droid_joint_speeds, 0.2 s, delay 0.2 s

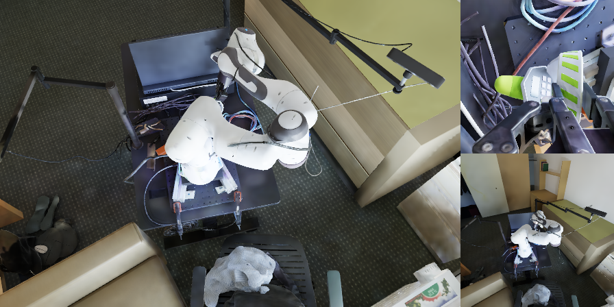R joints 51 78 88 -149 -59 95 -68, 118 275 125, -39 -22 -89, -8 -96 27, 25. Camera 0 -645 1473, 8 44 -90, 98 -19 0

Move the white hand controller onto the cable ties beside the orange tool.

[0.06, 0.00, 0.00, -0.18, -0.01, 0.13, 0.24, 1.00]
